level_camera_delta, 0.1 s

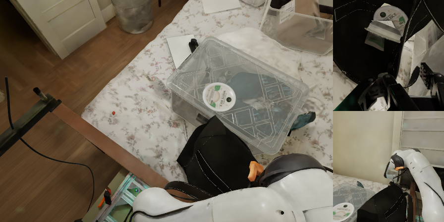R 383 820 53, -77 38 52, 32 -47 82, 44. Camera 965, 0 91 42, 100 0 0

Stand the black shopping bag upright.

R500503501500500501499
